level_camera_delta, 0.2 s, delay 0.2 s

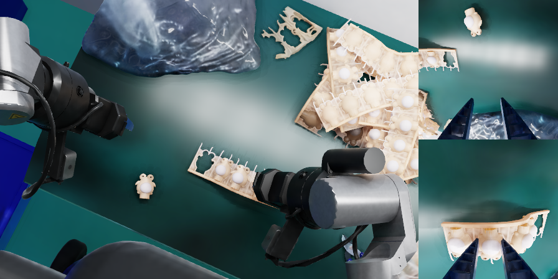R 96 1025 80, -38 92 11, -87 -39 31, 26. L -147 948 183, 37 92 -7, -84 37 39, 32. Camera 1073, 0 99 16, 100 0 0

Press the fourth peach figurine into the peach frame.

R500496501500500500474 L500500500500500500499
